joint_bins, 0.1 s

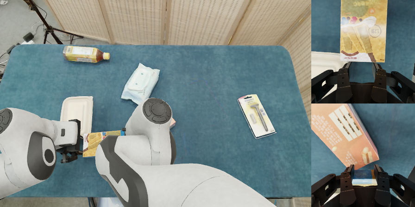R joints 33 8 7 -141 34 154 46, 378 89 105, -5 30 -95, -99 -15 1, 40. L joints 2 -13 4 -164 -20 151 60, 353 268 108, 3 -19 -98, -99 -16 0, 40. Camera 241 -10 844, 37 1 -93, 6 -100 1

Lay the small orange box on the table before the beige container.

132 129 130 129 127 130 135 121 133 126 132 126 132 126 134 120
